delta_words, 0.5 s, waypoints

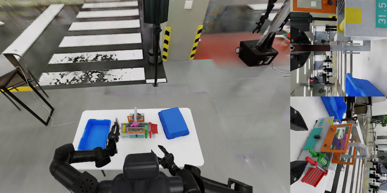R 58 1096 377, -53 32 79, 83 -1 56, 59. L -275 1108 585, -2 27 96, -100 0 -2, 14. Camera 1304, -2 77 64, 100 2 0

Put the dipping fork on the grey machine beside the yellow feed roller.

R right 0 open 1 L down 1 away 14 tipaway 0 close 14
